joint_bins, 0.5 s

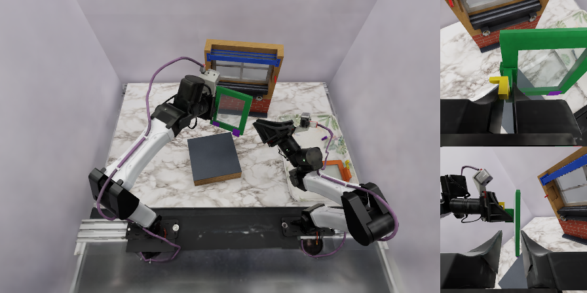R joints 23 70 20 78 -16 43, 293 -101 304, 67 59 45, 74 -44 -51, 30. L joints -34 87 90 -34 -1 -7, 367 63 295, 72 -45 -52, -48 -87 8, 12. Camera -167 47 949, 50 -1 -87, -2 -100 0

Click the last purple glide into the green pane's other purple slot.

127 127 128 126 126 128 93 128 128 128 128 128 128 0
